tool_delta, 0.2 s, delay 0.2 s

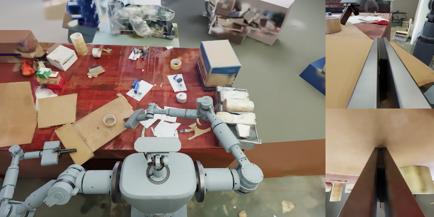R -269 1151 690, -65 69 32, -45 0 -90, 0. L -573 1117 437, 96 17 20, 20 0 -98, 0. Camera 1188, 1 82 57, 100 -1 0

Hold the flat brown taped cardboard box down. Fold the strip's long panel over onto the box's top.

R500500500500500500500 L479487498499500501500
